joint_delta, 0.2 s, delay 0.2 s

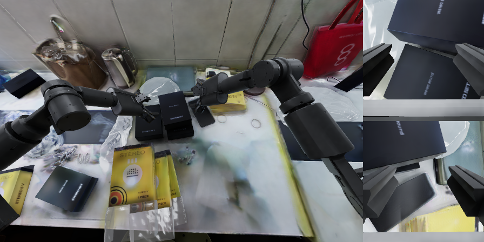R joints -32 81 55 -50 49 65 -76, 681 -125 142, 44 41 -80, 89 -5 46, 59. L joints -132 -100 140 -68 -20 66 10, 637 53 128, 45 -39 -80, -83 -52 -20, 70. Camera 288 -99 635, 49 4 -87, 4 -100 -3

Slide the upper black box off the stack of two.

R504514498529482481500441 L488509516508483488497430
